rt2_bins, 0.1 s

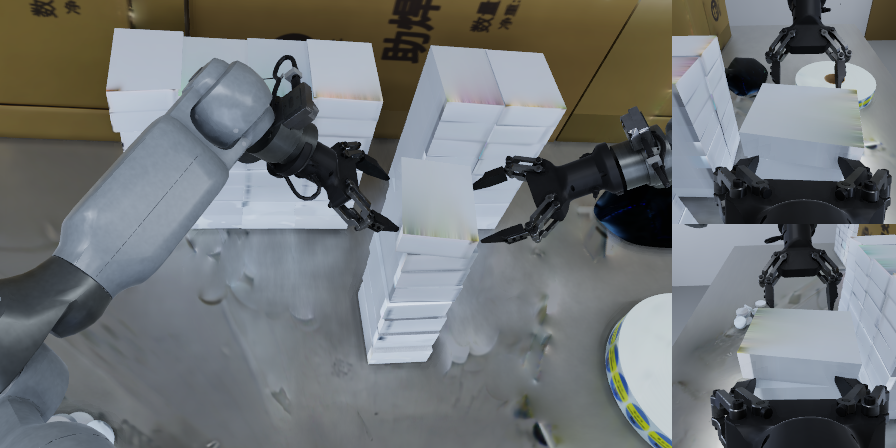R 525 -166 310, 0 82 -57, 100 -1 0, 89. L 543 -42 311, 0 -82 -58, -100 0 0, 89. Camera -4 202 1010, 58 -19 -79, -11 -98 15

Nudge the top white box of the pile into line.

0 130 130 129 128 128 129 0 125 124 129 128 128 127 0
